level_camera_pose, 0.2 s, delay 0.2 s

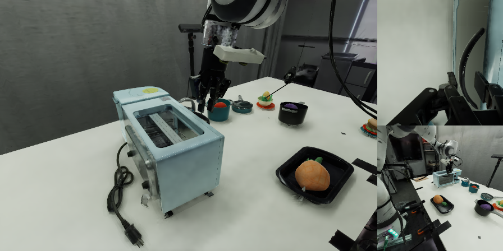R 46 243 509, -16 98 -13, -85 -20 -49, 28. Camera 457, -1 52 86, 100 3 0
R512561377484598487415480451028

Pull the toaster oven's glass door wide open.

R511566377482598489415479451028
